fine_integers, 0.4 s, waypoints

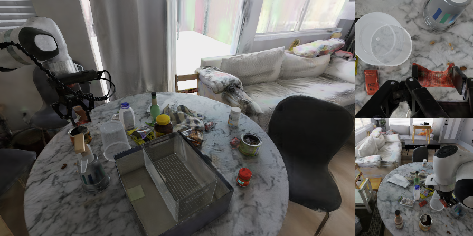R 474 88 174, -8 -31 -95, -98 21 2, 51. Camera 222 -515 583, 68 46 -57, 57 -82 1
47389,8850,17447,18005,-22237,2825,5080

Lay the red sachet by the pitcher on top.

41467,313,23550,15336,-24251,2496,3549
